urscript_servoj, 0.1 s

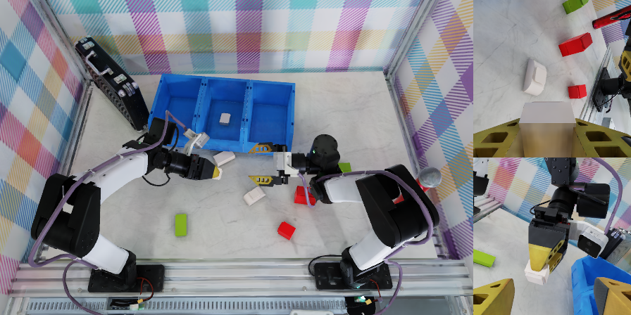R joints 21 91 28 64 -69 -29, 248 -40 193, 0 100 0, 87 0 50, 59. L joints -20 88 51 -24 54 -6, 259 68 127, -2 -85 -53, -45 -46 76, 30. Camera -165 -12 950, 50 1 -87, -1 -100 -2
servoj([0.3720, 1.5930, 0.4916, 1.1255, -1.1962, -0.5009]) # right
rq_move(96) # right
servoj([-0.3445, 1.5439, 0.8881, -0.4272, 0.9357, -0.1118]) # left
rq_move(174) # left

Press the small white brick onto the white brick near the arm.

rq_move(97) # right
servoj([-0.3916, 1.4829, 0.7229, 0.1654, 1.1053, -0.4923]) # left
rq_move(255) # left
